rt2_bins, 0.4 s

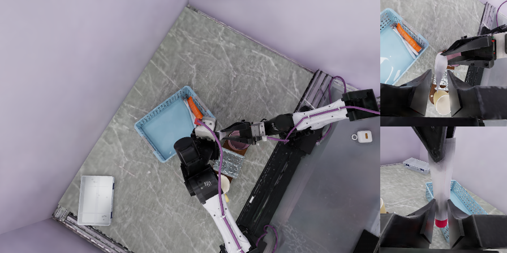R 293 -56 233, 74 66 17, 61 -75 25, 22. L 322 -13 302, 6 -80 -59, -91 -29 30, 32. Camera 337 130 1233, 8 -15 -99, -86 -50 1

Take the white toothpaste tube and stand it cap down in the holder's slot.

0 129 128 129 128 128 128 255 128 128 128 128 128 127 255
